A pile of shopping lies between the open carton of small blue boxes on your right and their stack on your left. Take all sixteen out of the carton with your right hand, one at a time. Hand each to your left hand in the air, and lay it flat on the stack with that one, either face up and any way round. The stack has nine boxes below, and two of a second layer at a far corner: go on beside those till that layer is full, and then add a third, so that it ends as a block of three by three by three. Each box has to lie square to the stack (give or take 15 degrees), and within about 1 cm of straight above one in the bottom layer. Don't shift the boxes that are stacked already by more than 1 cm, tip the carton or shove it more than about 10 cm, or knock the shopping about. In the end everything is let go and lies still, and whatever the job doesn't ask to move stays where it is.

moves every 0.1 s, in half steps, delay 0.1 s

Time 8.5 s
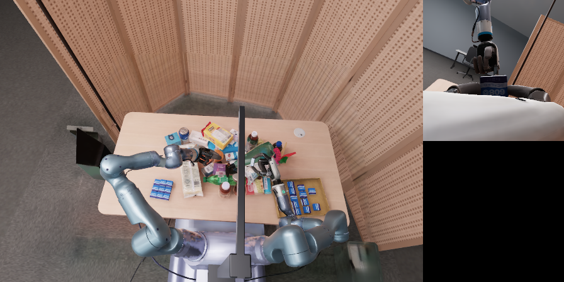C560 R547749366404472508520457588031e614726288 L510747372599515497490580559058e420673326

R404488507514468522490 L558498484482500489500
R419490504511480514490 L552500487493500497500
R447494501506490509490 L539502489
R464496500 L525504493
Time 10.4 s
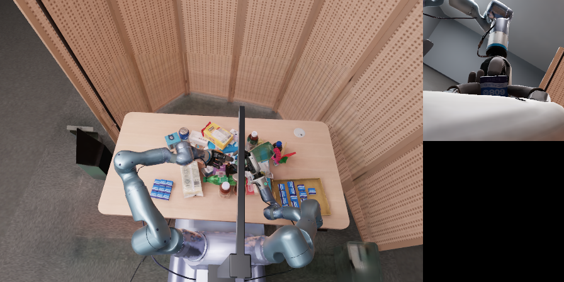C560 R526747368410458485509451587031e599735300 L524746368600507496497586550033e427676332

R498498498 L498504500
R498498498 L498504500
R498498498 L496504501
R497498496500500500523 L496504501
R497498496500500500523 L496504501
R498498498500498500511 L498504500
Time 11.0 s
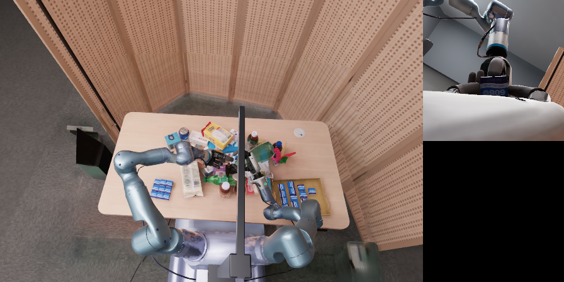C560 R526747368410458485509451586033e599735300 L524746368600507495497586550033e427677332

R503508508498502498505
R503506506
R500504502
R524506500495502497500 L480500502502500502490
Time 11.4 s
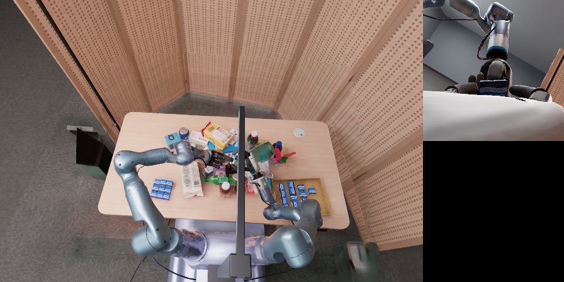C560 R526746368411458484508450586042e600734299 L524747368600507495496586550032e427676331

R546506498493502495500 L462498503503502504490
R586510491479512485500 L433498502511510518490
R611516482463518476500 L415498503520514531490
R634522478456524471500 L403504505525518536490
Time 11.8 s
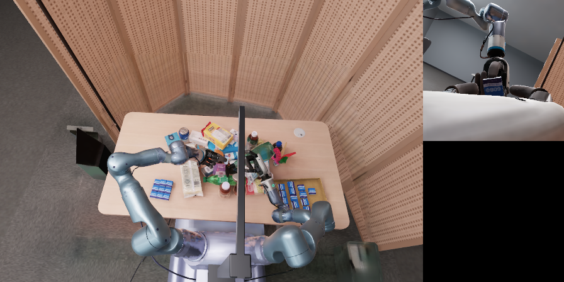C560 R538747366407464493509459591042e610726295 L514747369598516491491583555032e423674328

R636526474456526469500 L401508503525520536490
R634530468454528470500 L397514502525518536490
R634530466456530467500 L397516502525520538490
R631534462458534467500 L394522500523522539490
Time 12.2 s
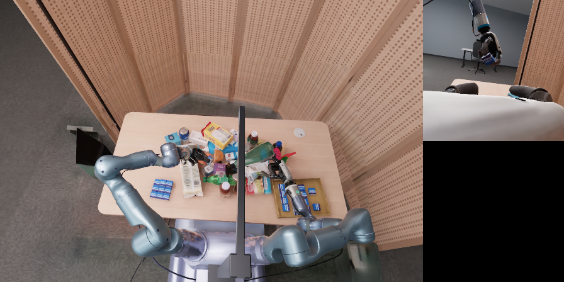C560 R562752362403484516519483597042e624703283 L496749369590540484482570569032e418667323

R629534463458534467500 L392526501523522537490
R625538462458536469500 L391532501521522537490
R623538462460536467500 L392536499521522537490
R615542463460538470500 L392544499523524537490
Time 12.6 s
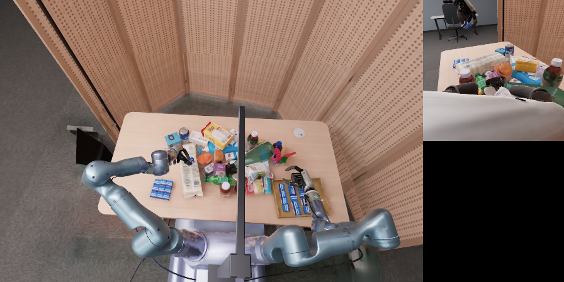C560 R589759354410517539541504591042e625680276 L474755370572566479477551583032e413663316

R614542466462538470500 L392550497521526537490
R607548465462540470500 L393560495520526535490
R606550465464542470500 L397566494518526533490
R597556464465542472500 L401576491518524531490
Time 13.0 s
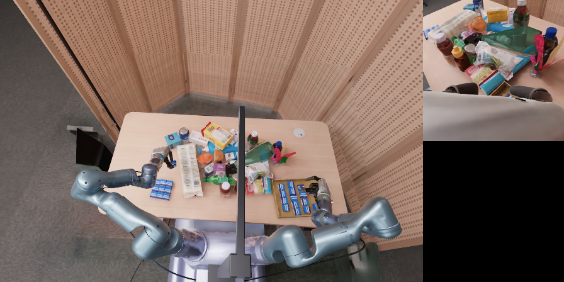C560 R615770345434554552569515571042e620671284 L449766371544588482484528595032e405670309

R594562467465542472500 L406582494518524531490
R586570470465544474500 L413592493517524529490
R578576470465544474500 L424598493517524525490
R564584472463544476500 L441608490514524524490
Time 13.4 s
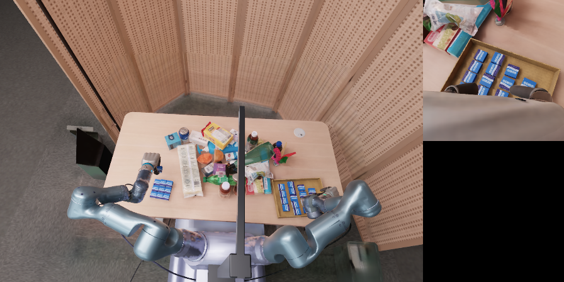C560 R635783339464579550590513542042e615679300 L429782371520597489497512599032e397687301

R555592476463544476500 L454614490514524522490
R535594482468542479500 L476602492511522516490
R518592487470540481500 L486588492509518515490
R505570493479528487500 L497560496508512509490
